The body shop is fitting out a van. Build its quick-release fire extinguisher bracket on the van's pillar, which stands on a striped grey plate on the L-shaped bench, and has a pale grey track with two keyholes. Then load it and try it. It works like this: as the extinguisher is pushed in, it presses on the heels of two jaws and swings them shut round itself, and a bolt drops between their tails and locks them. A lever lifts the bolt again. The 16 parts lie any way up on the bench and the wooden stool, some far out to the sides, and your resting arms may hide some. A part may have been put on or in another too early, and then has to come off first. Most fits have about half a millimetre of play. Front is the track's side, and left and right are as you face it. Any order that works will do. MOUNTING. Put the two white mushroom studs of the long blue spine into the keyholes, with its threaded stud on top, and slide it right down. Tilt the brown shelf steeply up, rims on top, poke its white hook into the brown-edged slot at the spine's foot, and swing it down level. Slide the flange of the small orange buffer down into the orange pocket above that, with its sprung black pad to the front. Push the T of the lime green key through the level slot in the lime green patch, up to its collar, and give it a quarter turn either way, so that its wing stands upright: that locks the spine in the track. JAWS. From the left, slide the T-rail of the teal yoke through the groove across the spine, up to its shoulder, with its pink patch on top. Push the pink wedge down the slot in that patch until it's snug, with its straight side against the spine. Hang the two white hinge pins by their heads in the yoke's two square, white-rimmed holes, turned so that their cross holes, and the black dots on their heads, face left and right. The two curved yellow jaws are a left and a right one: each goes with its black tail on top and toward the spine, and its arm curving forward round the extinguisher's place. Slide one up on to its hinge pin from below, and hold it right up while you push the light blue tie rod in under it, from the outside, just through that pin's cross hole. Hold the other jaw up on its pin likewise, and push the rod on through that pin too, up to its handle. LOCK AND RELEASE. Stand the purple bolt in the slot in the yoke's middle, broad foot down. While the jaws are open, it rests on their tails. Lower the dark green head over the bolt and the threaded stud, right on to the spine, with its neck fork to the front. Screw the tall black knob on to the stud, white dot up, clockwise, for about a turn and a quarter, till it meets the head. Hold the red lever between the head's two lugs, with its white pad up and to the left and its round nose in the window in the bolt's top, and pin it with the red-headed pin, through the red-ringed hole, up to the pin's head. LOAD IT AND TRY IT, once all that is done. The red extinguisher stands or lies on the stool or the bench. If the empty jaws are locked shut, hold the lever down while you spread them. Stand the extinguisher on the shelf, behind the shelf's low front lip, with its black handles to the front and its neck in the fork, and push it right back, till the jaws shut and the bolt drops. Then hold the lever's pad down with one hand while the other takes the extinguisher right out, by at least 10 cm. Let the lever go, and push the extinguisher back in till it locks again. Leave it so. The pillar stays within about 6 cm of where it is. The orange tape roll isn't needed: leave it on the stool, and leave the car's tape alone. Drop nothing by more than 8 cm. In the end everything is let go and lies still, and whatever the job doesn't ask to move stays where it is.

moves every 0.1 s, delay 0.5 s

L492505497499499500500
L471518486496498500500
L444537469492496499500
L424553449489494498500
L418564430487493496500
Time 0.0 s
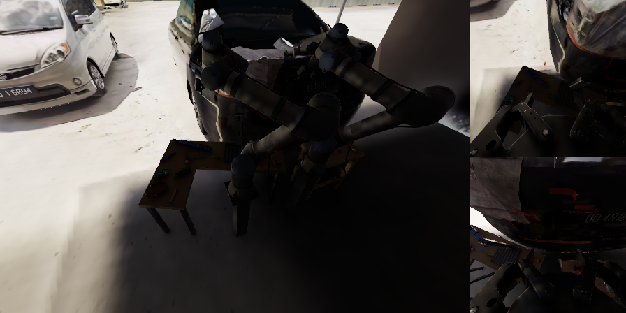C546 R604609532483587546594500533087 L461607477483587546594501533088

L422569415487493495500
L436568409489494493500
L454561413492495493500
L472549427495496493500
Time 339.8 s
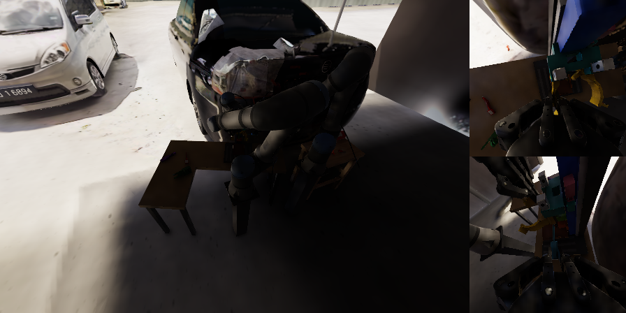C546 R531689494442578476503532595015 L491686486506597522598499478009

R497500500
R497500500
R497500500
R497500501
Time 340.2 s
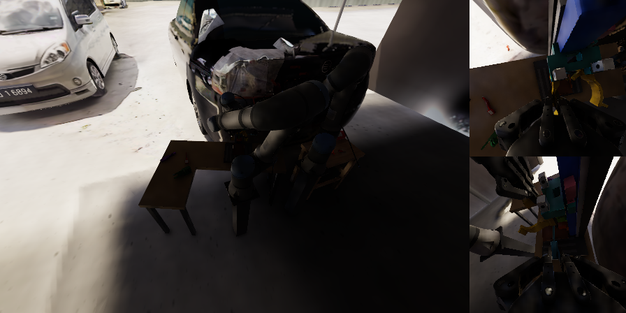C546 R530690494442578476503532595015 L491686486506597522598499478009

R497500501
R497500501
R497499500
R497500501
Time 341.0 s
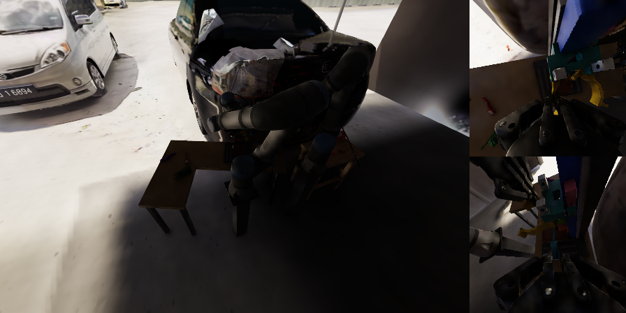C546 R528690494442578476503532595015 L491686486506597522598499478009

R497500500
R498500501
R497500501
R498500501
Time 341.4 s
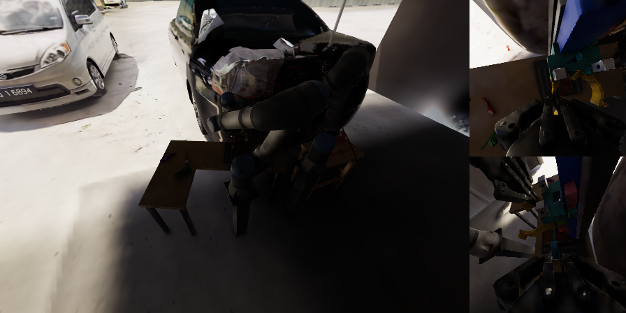C546 R527690494442578476503532595015 L491686486506597522598499478009

R497500500
R498500500
R497500501
R498500501
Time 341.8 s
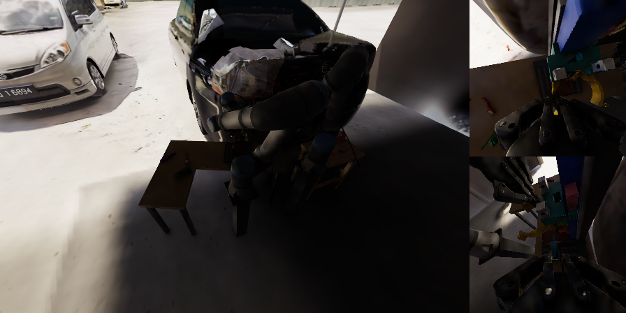C546 R526690494442578476503532595015 L491686486506597522598499478009

R497500501
R497500500
R497500500
R497500500
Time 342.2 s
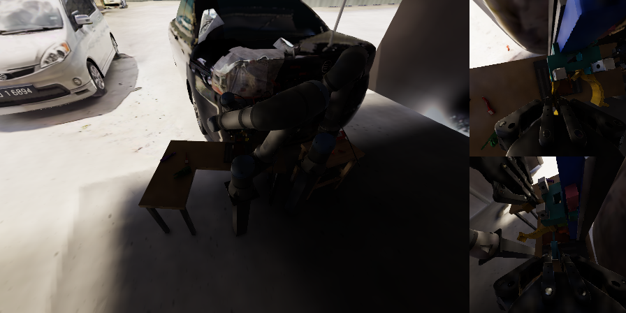C546 R525690494442578476503532595015 L491686486506597522598499478009

R497500501
R497500501500500501490
R497500501
R497500500500500502490
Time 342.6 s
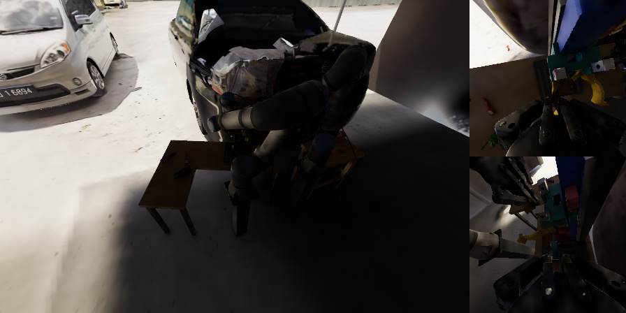C546 R525690494442578476503532595015 L491686486506597522598499478009

R497500500
R497500500
R497500501499499500490
R497500501
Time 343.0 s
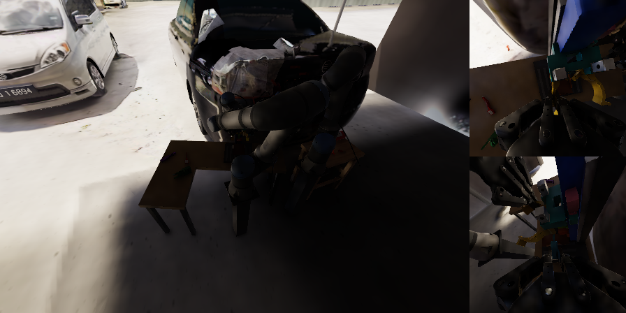C546 R524690495441577476503532595015 L491686486506597522598499478009

R497500501
R497500500
R497500500
R497500500
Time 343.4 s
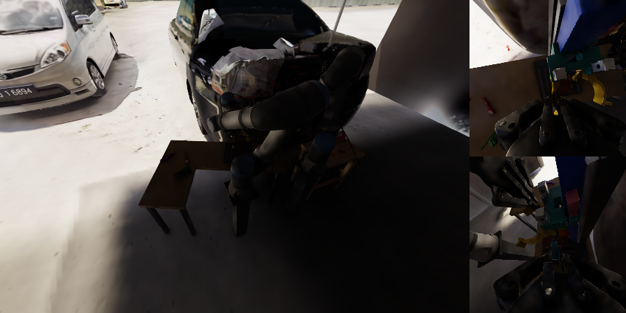C546 R523690495440576476503532595015 L491686486506597522598499478009

R497500500
R496500501
R496500501
R497500501
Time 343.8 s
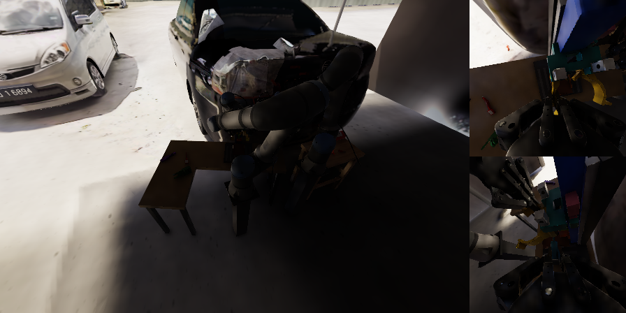C546 R522690495441576475502533594015 L491686486506597522598499478009

R497500500
R498500500
R498500500
R498500501
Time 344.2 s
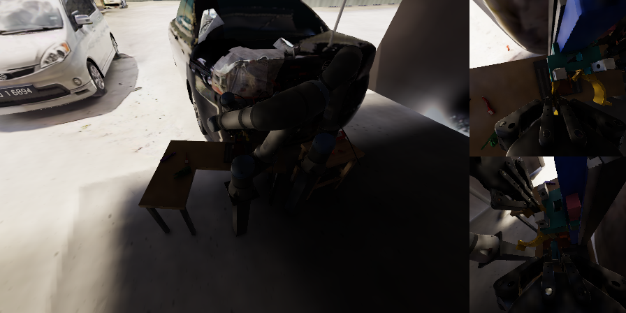C546 R521690495441576475502533594015 L491686486506597522598499478009

R497500501
R497500501
hold
hold
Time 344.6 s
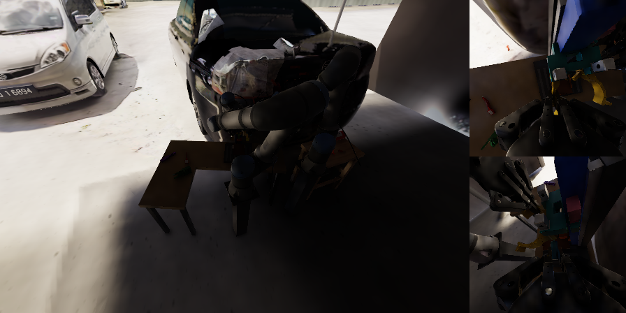C546 R520690495441576475502533594015 L491686486506597522598499478009

hold
hold
L499500501500502500492
L498500501500505500492
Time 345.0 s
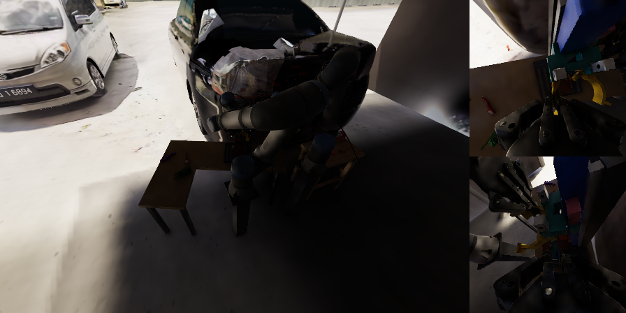C546 R519690495441576475502533594015 L491686486506597522598499478009

L498500501500505500492
L498500500500505500492
L498500500500505500492
L498500500500505499492
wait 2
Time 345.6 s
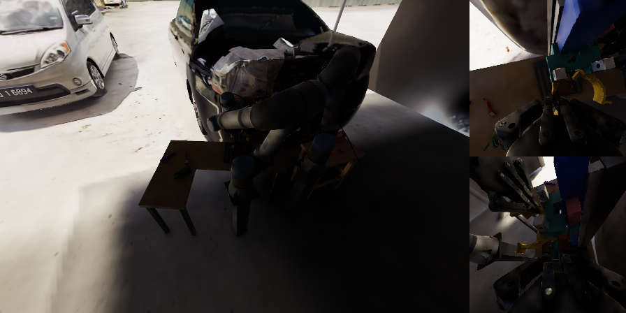C546 R519690495441576475502533594015 L490686486507597522597499475009

hold
hold
L500501500500500500526
L500501500500500500526
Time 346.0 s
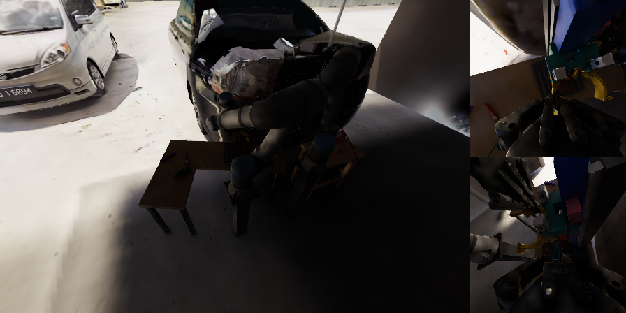C546 R519690495441576475502533594015 L490686486508597522595499469009

L500500500500500500526
L500500500500500500515
hold
hold
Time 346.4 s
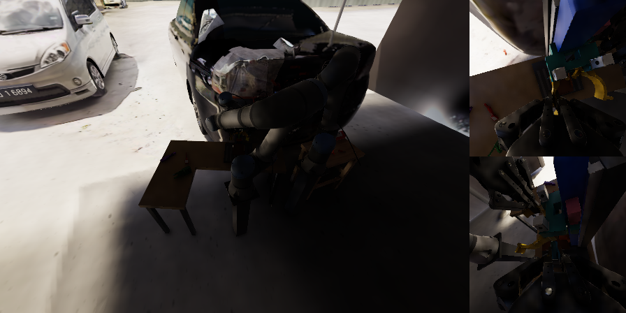C546 R519690495441576475502533594015 L490686486509597521595498469009

hold
hold
hold
hold
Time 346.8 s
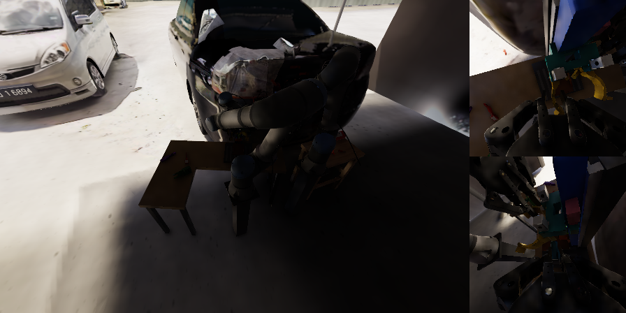C546 R519690495440576475502533594015 L490686486509597521595498469035

hold
hold
L499487497
L498474494
L497462492
L497462492
L498476495
L499490498
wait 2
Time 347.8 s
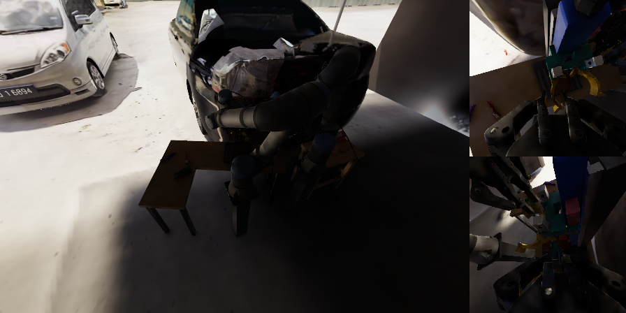C546 R519690495440576475502533594015 L489679484509597521595498469035

R500500500501501500527
R500500500501501500527
R500500499500500500527
R500499500500500500517
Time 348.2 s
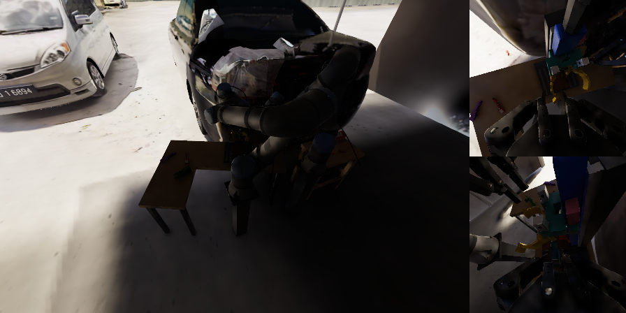C546 R519690495440576475502533594015 L489673483508597522595499469035

R500499500500500500506
hold
hold
hold
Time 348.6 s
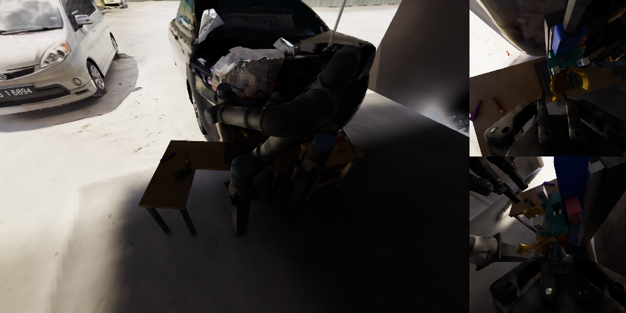C546 R519690495440577476503532595030 L489673483509597522595499469035

hold
hold
hold
hold
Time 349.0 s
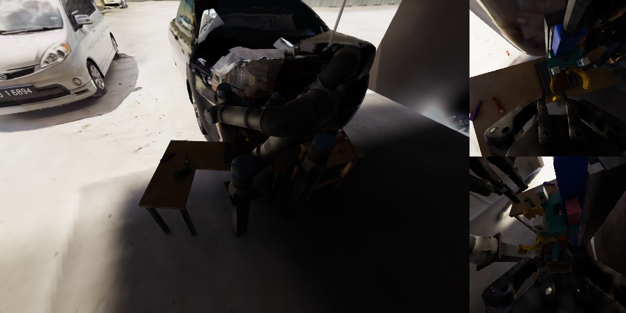C546 R519690495440576475502532595042 L489673483509597522595499469035

R508490503
R517479507
R523471510
R522471510
R513482506
R506491503
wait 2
L498500500
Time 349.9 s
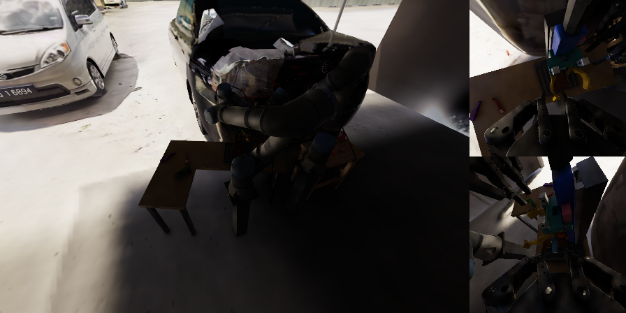C546 R525683497441577475502532595042 L489673483509597522595499469035

L495500501499498501500
L490501502498495501500
L485501504497491501500
L479502505497488501500
L474502506496485502500
L469503506495482502500
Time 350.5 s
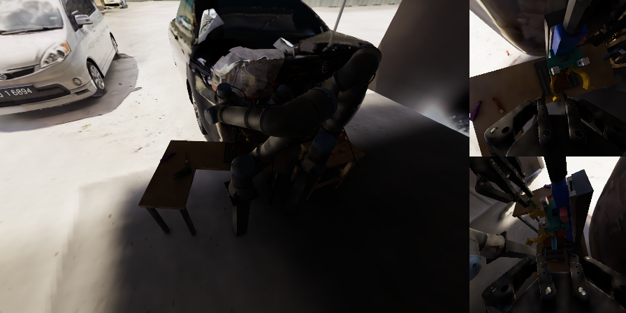C546 R527679498440576475502532595042 L488673483509597521595498469035

L466504507494479503500
L461506508495477503500
L458507508495475504500
L454509508495474504500
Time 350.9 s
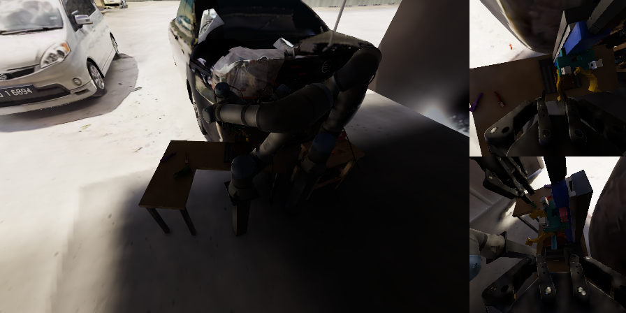C546 R527679498440576475502532595042 L481674484504598518599499483035

L451510508494472506500
L448512508495470507500
L447513508496468508500
L445515507496468508500
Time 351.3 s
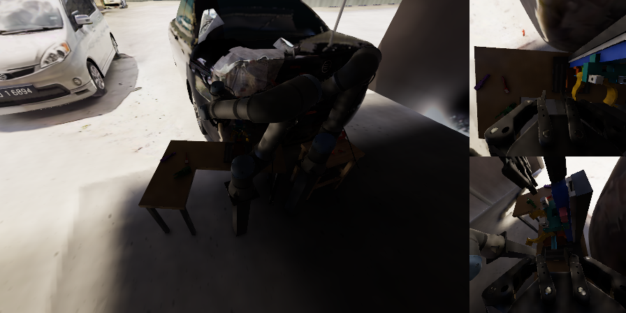C546 R527679498440576475502532595042 L470676487498599512600501507035

L444516507497467509500
L443518505497467510500
L443520504498466511500
L443522503499467512500
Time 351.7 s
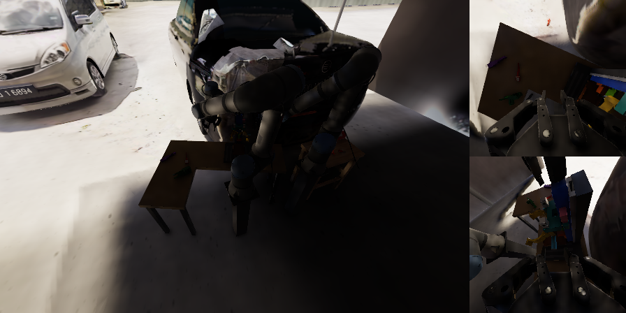C546 R527679498440576475502532595042 L453680489488599502591510541035

L444523503500467514500
L445524502500467515500
L447525500501467515500
L449526498502469515500
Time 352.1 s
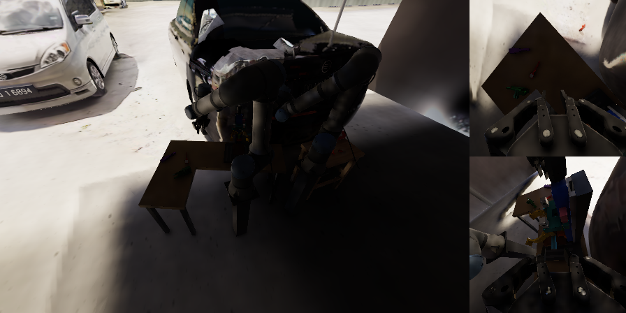C546 R527679498440576475502532595042 L433686491478597491564521574035

L451527497502470516500
L454527497502472516500
L457527496503473517500
L460526495504475516500
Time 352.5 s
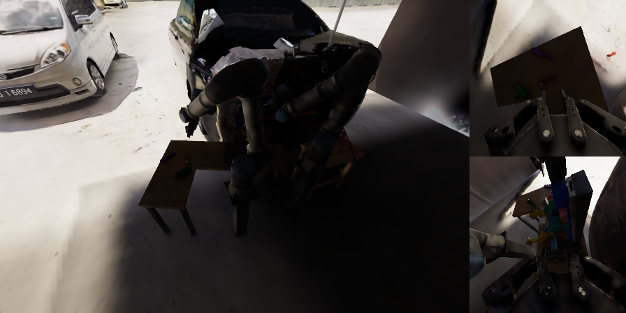C546 R527679498440576475502532595042 L412695492468592479524529592035

L463525494504476516500
L467524493503478516500
L471523493503480515500
L474522494503483514500
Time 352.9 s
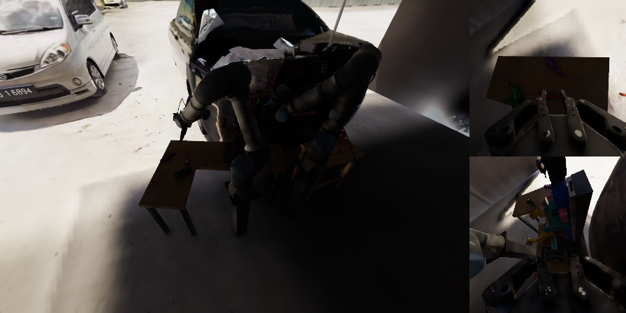C546 R527679498440576475502532595042 L395705491460586468483528595035

L477519494503485513500
L480517494503487512500
L484514494503489510500
L487512496502491508500
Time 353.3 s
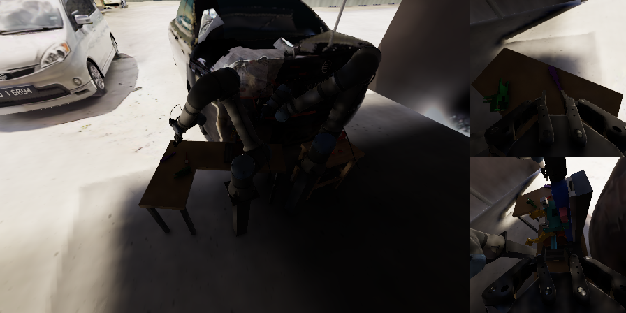C546 R527679498440576475502532595042 L383714488455579458451517586035

L491508497501493506500
L494505499501496504500
L498502499
hold
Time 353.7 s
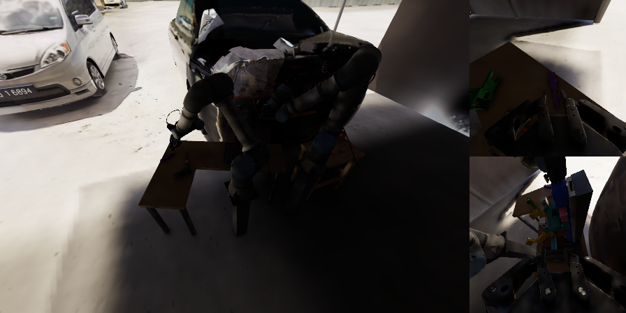C546 R527679498440576475502532595042 L375721486451573452434505575035

hold
hold
hold
L492510493
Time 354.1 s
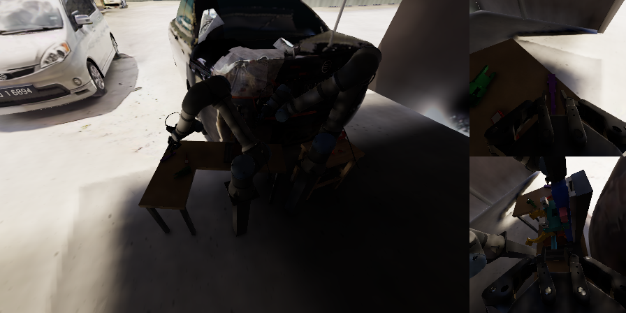C546 R527679498440576475502532595042 L372724485450570450428499570035

L479531480500499499500
L474539474
L483526484
L495508496
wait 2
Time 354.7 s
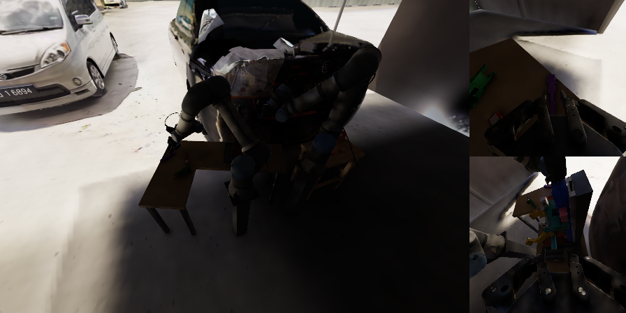C546 R527679498440576475502532595042 L369728482450570450428499570035

hold
hold
L500500501500500500466
L500500500500500500466
